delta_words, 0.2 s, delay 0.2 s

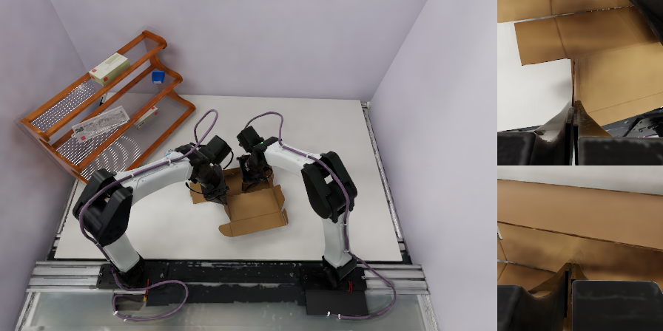R 29 951 491, -31 94 12, 93 28 23, 4. L -39 885 405, 30 95 10, 92 -31 25, 2. Camera 969, 4 85 52, 100 -5 0

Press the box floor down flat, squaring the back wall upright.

R right 5 down 12 near 5 tipnear 2 cw 1 tipright 1 close 1 L up 3 away 8 tipaway 1 tipright 1 close 2
